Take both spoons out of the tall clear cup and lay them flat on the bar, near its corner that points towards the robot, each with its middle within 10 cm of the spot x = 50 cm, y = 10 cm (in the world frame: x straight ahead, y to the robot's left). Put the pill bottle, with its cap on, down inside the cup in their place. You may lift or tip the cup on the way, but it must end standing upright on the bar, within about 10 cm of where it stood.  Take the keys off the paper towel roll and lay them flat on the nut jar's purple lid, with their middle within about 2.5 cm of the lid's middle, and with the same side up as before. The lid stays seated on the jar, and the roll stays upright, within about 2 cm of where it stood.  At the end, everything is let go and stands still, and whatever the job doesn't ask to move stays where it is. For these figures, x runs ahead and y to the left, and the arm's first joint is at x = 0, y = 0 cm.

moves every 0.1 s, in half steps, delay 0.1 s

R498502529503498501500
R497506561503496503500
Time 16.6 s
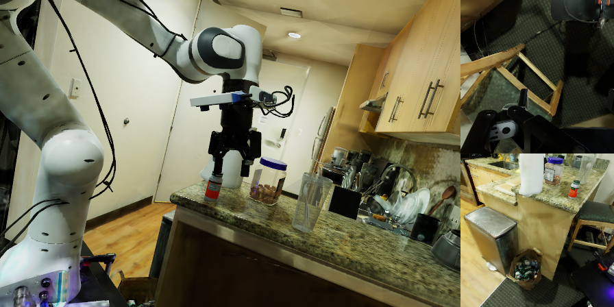C509 R511539419515597479435525572087e392469384

R494508588506496504500
R499506580505496502500
R501506585505498502500
R505504590508498503500
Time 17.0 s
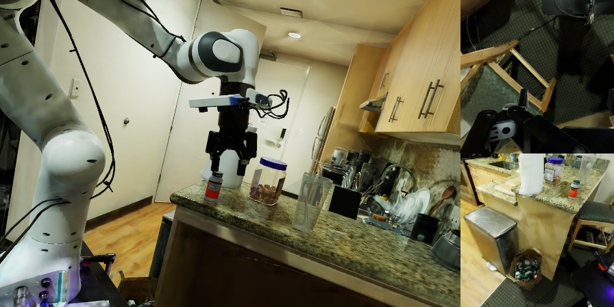C509 R509541428514597482432523570087e394468385

R504502601508498503500
R507500583506498504500
R506500587506498504500
R506502592506498504500
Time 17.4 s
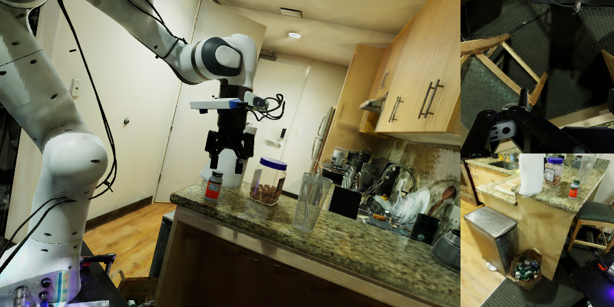C509 R508542440513598485430520569087e399466387

R505502603508498503500
R506500585505500502500
R505502588506498504500
R504502592506498504500
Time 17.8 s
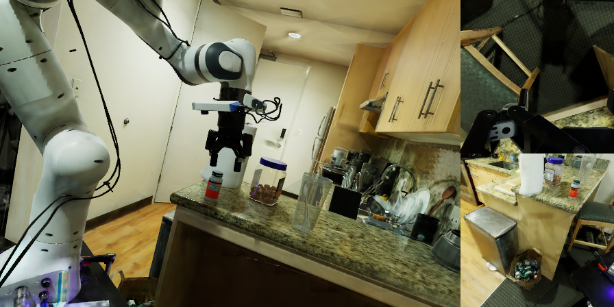C509 R508543452512599488428517568087e404464390

R503502604509498505500
R504500586506500504500
R504502591506498504500
R503502595506498504500
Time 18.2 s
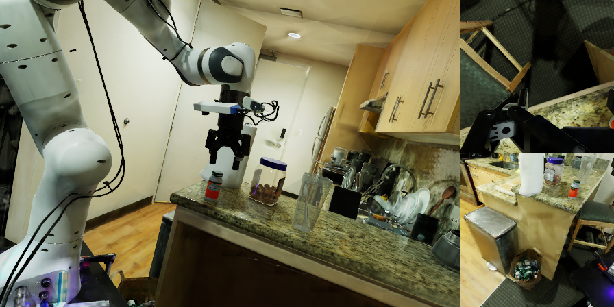C509 R507544463510599491426514566087e409462394

R502504607508498503500
R504502586506500504500
R504504591506498504500
R503502595509498505500
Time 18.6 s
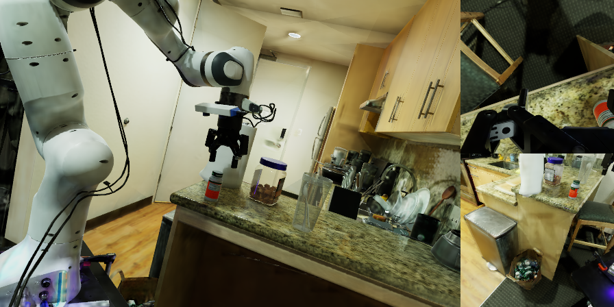C509 R506545474509599493425511565087e414460398

R502502607509498505500
R502502587506500504500
R504504591506500504500
R503504598506498504500
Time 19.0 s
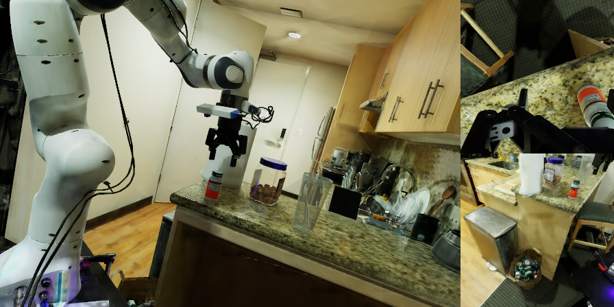C509 R506546486507600497423508564087e419459404

R503504604508498503500
R503502589506498504500
R502502582506500504500
R504500573506500504500
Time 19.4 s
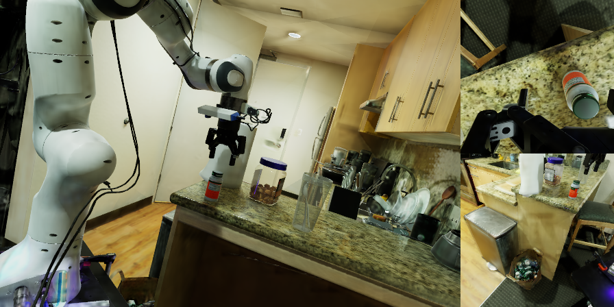C509 R505548498506600499422505562087e424459409

R504500566506500504500
R503498560505500502500
R502498554
R502498548
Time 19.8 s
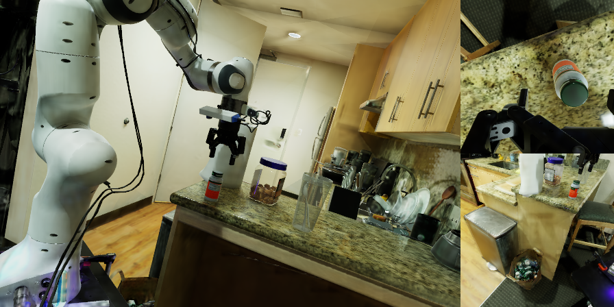C509 R505548504505600501421503561087e427459413

R500498544505502502500
R501498541
R500498539
R502496539
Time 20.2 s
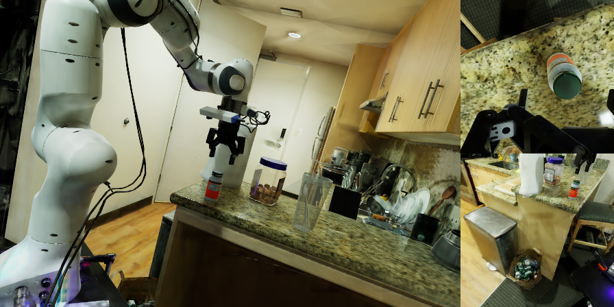C509 R505549508504600502421502561087e428460415

R500496533
R502496528
R502496523
R502496519
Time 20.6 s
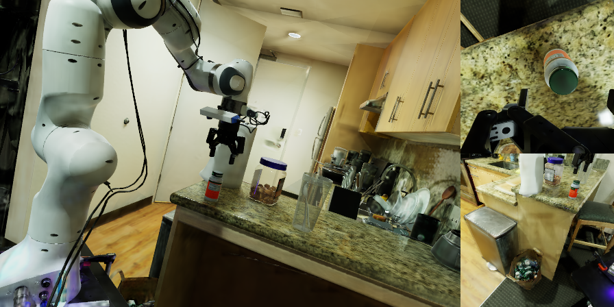C509 R505549509504600502420502561087e429460416

R502494519
R499494518
R500496515
R500498511
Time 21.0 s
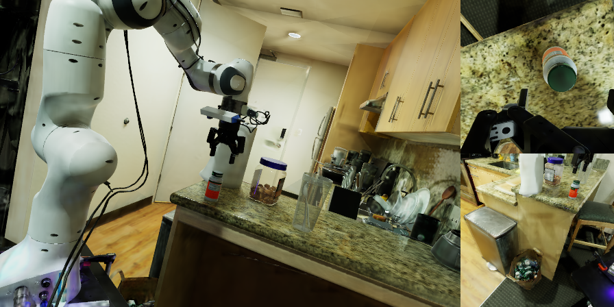C509 R505548511504600503421501561087e430460417

R501500506
hold
hold
hold
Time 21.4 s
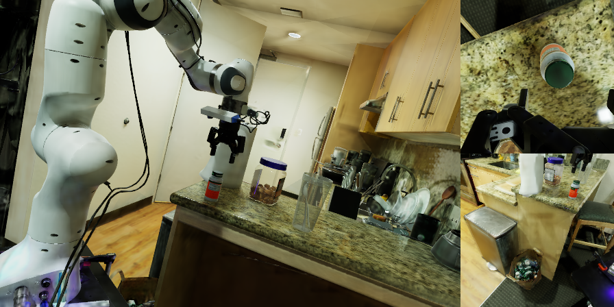C509 R505548512504600503421501562087e430460418

hold
hold
R499518494501498502475
R498532490501498502475
R498544486501498502478
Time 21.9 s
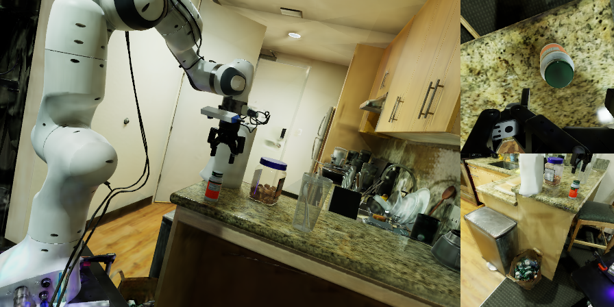C509 R505549512504600503421501562078e430460418

R499546483500498500488
R499542483
R499534483
R500528485
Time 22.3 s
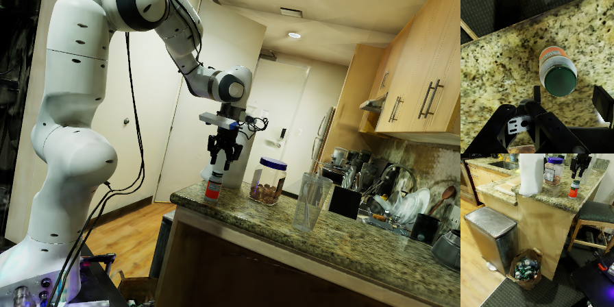C509 R505555512503600503421500562061e431460418

R501526487
R501526487
R501526487
R501522487
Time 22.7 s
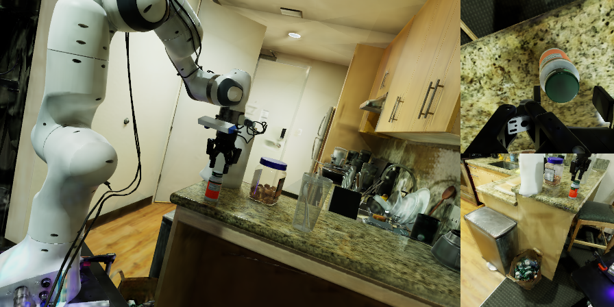C509 R505558512503600504421500562061e431460419

R501516487
R501510487
R501508488
R501506488
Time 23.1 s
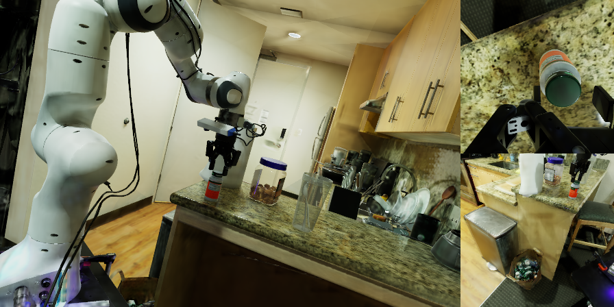C509 R505559512503600504421500562061e432460419

R501506488
R501502488
R502500490
R503496492
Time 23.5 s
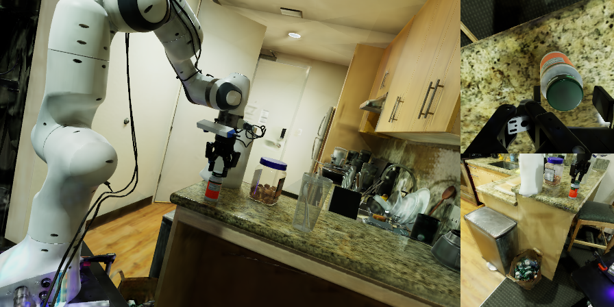C509 R505560511503600503421500562061e432460419

R501494493
R500494496
R498496496
hold
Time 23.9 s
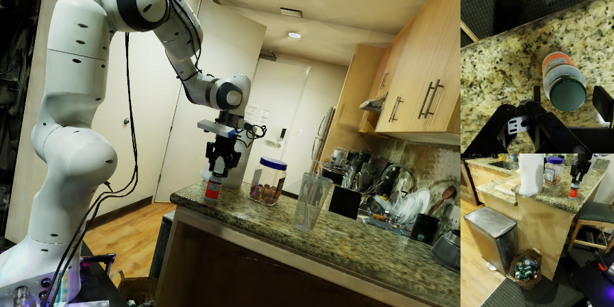C509 R505560510504600504421501561061e431460418

hold
hold
hold
hold
R501500502500500500460
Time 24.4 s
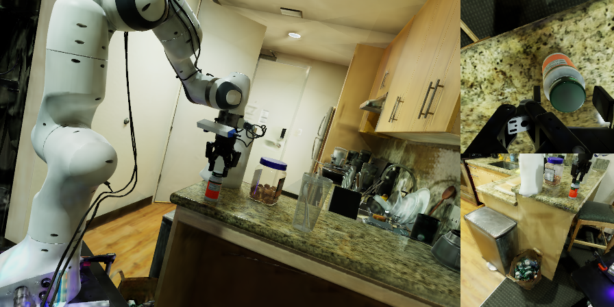C509 R505560510504600504421501561061e431460418

R501500502500500500460
R501500502500500500460
R501500502500500500460
R501500502500500500460
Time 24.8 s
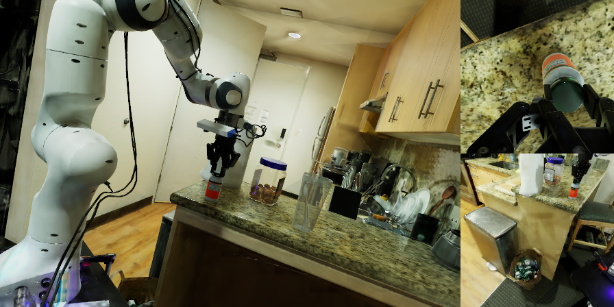C509 R505560510504600504421501561039e431460418

R501500502500500500460
R501500502500500500460
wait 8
R525472506500504500490
R548442509500506500490
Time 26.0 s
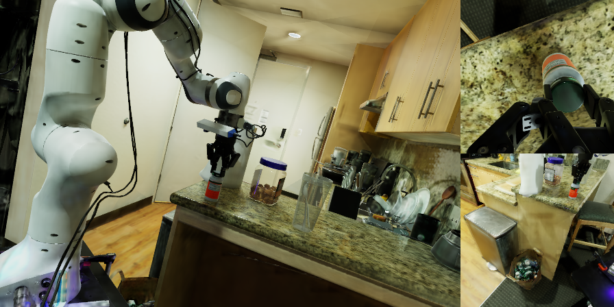C509 R505559510504600504421501561039e431460418

R576446514500510500490
R594462513497512503490
R603486515495512504490
R581504514494510505490
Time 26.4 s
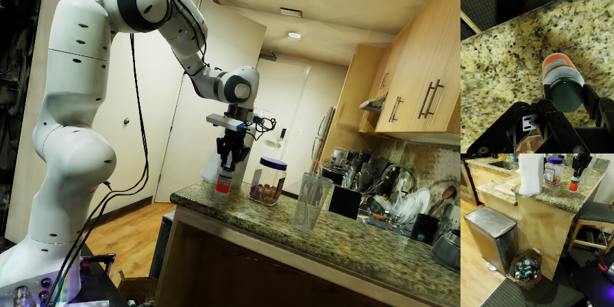C509 R516552511506600506424500565039e434461420

R582510516494508505490
R583508518494510505490
R592502518494510505490
R576498514495508504490
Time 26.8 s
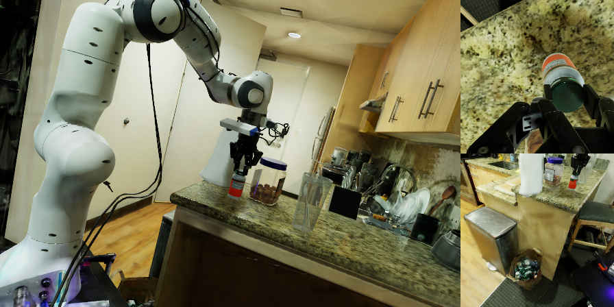C509 R528554513505600505428500569039e442464426

R580498517495510504490
R580500517495510504490
R578500517495510504490
R574500517495510504490
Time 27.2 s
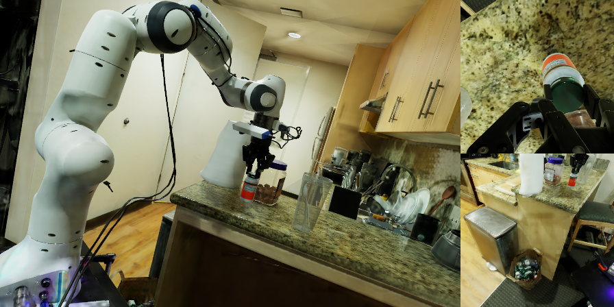C509 R539554515506600505431501572039e448467432

R552500514495506504490
R539508513496506506490
R527514512496504506490
R522518510496504506490
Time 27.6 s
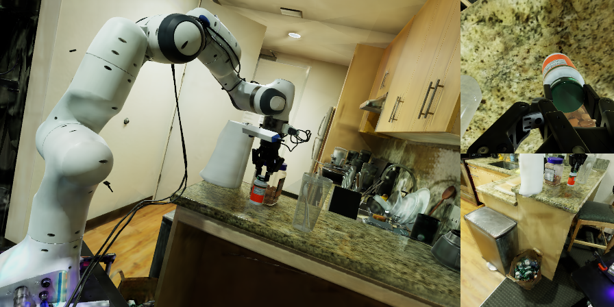C509 R547555516506600504432501574039e454470435

R519518507498504505490
R518514505498504505490
R516512506497504503490
R514508507499504503490
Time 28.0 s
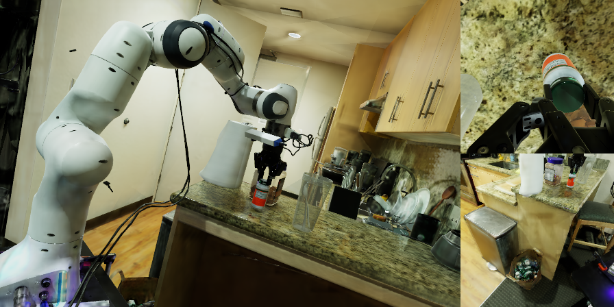C509 R549558516506600503433501574039e456472437

R510510507
R507512506
R505508506
R505504506
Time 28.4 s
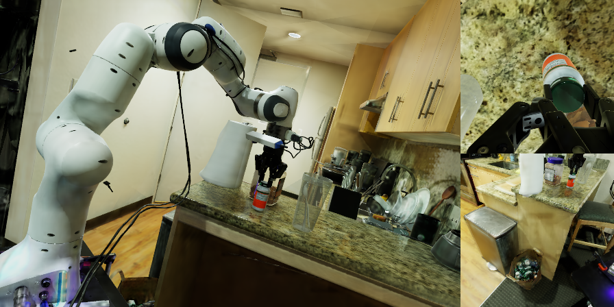C509 R550560516505600503433501574039e457473438

R505502506
R505502506
R505502506
R503502507
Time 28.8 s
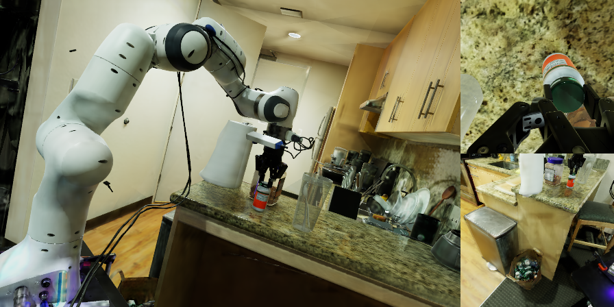C509 R551560516505600503434501575039e457473438

R500502504
R497502503
R496502500
R493502499
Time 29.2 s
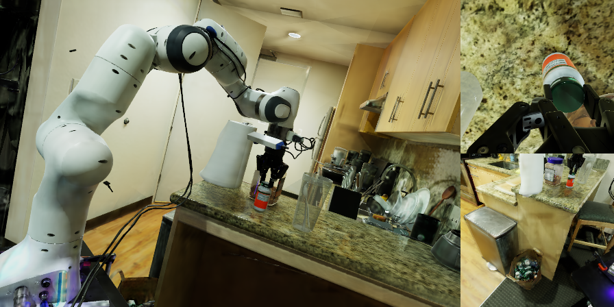C509 R551560517505600504434501575039e458474439

R493502499
R493502499
R495502498
R495502498
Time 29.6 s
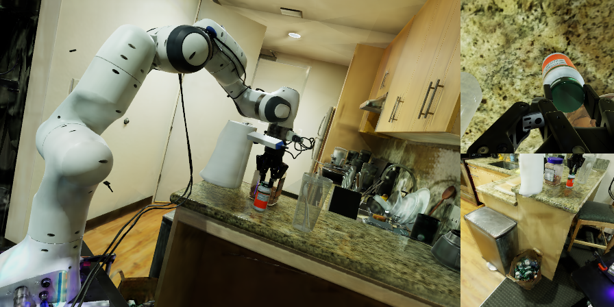C509 R551560517505600503434501575039e458474439

R497502497
R498502496
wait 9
R499502498498500501523
R499502498498500501523
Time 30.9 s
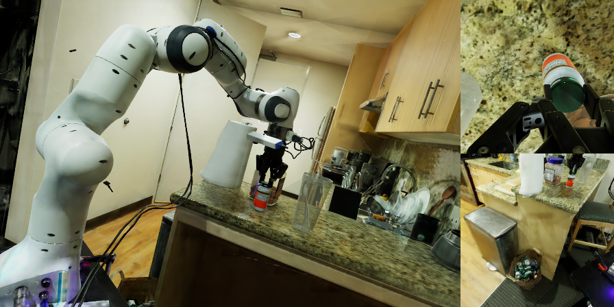C509 R551560517505600503434501575039e458474439

R499502498500500500523
R503498503502500499515
R504494505502500499507
R504490505
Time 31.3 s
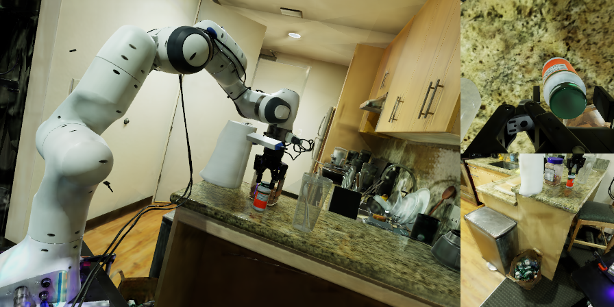C509 R550561517503600502434501575061e458474439

R504490505
R504490505
R503492503
R503496501
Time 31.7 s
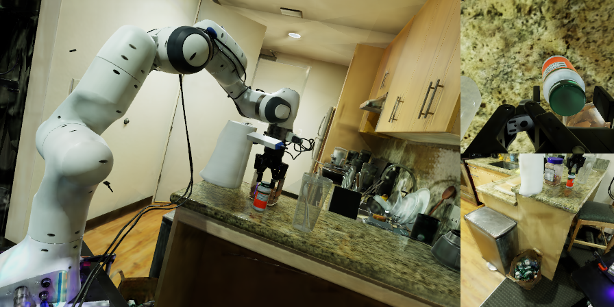C509 R550560517504600502434501575062e458474439

hold
hold
R497474488503502497525
R495448478504502494525
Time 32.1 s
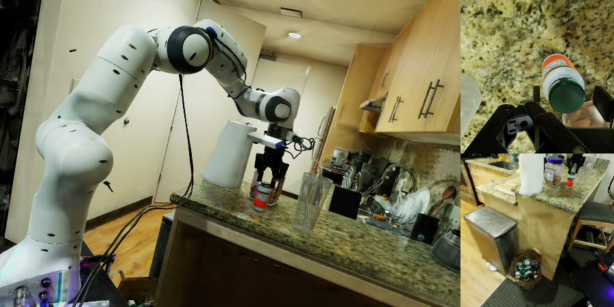C509 R551560517504600503434500575064e458474439

R500448456514506483521
R502458436521508473512
R501480414526512466500
R497496401527512463500
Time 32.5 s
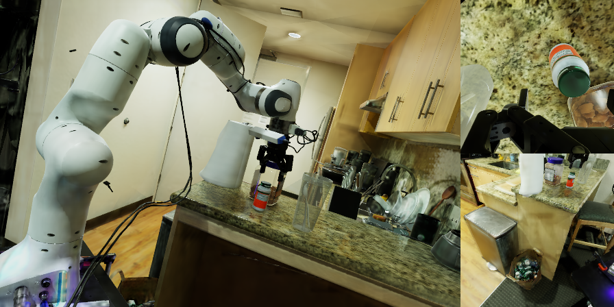C509 R555552513514598511437501578087e452469433

R493508398528512461500
R492514400528512461500
R497520402528512459500
R503524404525512458500
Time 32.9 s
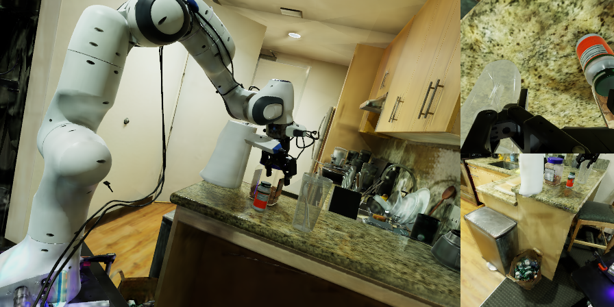C509 R559553501534591523443500582087e444463423

R511530414521512460500
R513532426519510465500
R511528442515508469500
R501518464511504480500
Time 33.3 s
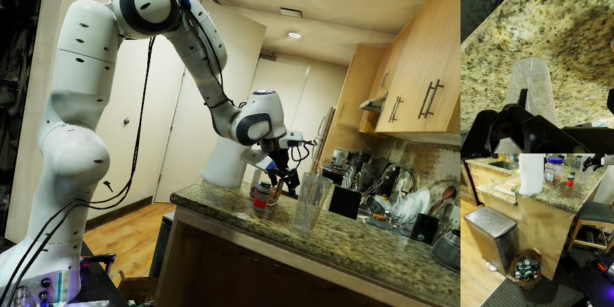C509 R564557489551580530450500586087e441462418

R501514473508504483500
R504512479506502484500
R506512480506502484500
R507516481504502485500
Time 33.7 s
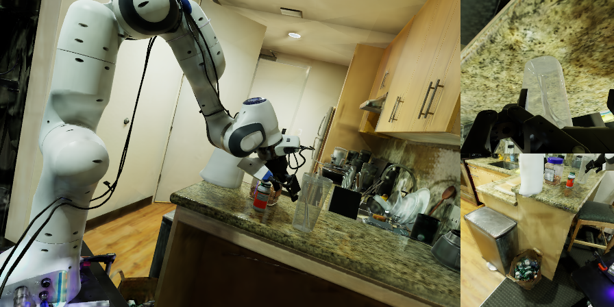C509 R565558486558575532452500588087e441462418

R506518484505502487500
R505518487505502487500
R506518489504500489500
R506516489504500489500
